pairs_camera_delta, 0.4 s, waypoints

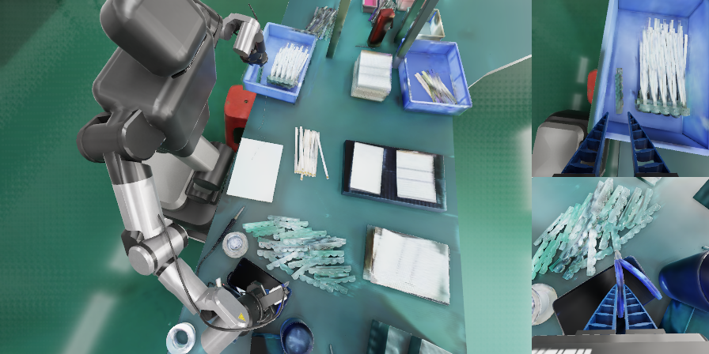R 17 408 867, 43 11 90, 47 82 -33, 10. L -45 -535 1195, 9 -10 99, 99 16 -7, 32. Camera 1038, 0 -38 -93

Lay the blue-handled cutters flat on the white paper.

R: position x=+62 y=-118 z=+63 rotation rx=+1.5 ry=-6.2 rz=-14.3 grip=-10 | L: position x=+0 y=+0 z=+0 rotation rx=-0.1 ry=+0.0 rz=+0.0 grip=+2
